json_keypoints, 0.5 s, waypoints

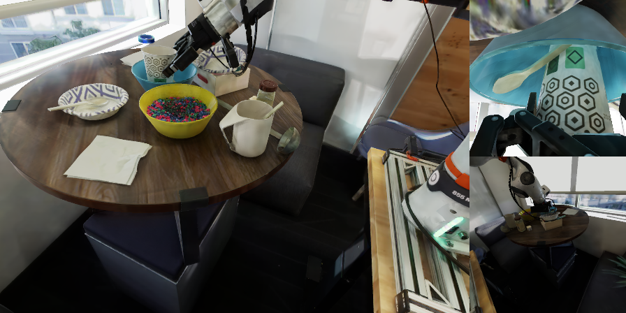R 750 -12 77, 62 39 -68, -52 85 1, 88. Camera 352 534 364, 22 -71 -66, -92 -38 10
{"arm": {"points": [675.3, -58.7, 159.0, 778.1, -58.0, 76.9, 721.5, 34.0, 77.8]}}

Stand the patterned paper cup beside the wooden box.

{"arm": {"points": [684.7, -58.2, 151.7, 787.5, -57.7, 69.8, 731.2, 33.5, 69.9]}}
